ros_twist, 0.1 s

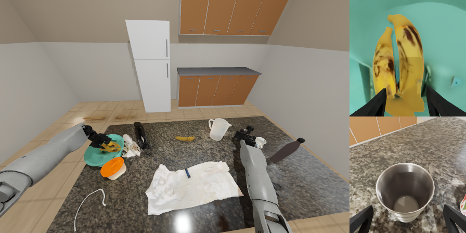R 681 -561 82, 73 -48 -48, -55 -83 0, 90. L 614 575 72, 12 -17 -98, -97 21 -15, 49. Base. Camera 154 59 743, 77 -3 -64, -3 -100 1

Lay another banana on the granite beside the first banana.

right_twist: {linear: {x: 0.020, y: -0.010, z: 0.011}, angular: {x: -0.03, y: -0.06, z: 0.01}}
right_gripper: {position: 0.089}
left_twist: {linear: {x: 0.007, y: -0.014, z: -0.035}, angular: {x: -0.01, y: -0.02, z: -0.01}}
left_gripper: {position: 0.051}
cmd_vel: {linear: {x: 0.000, y: 0.000}, angular: {z: 0.00}}
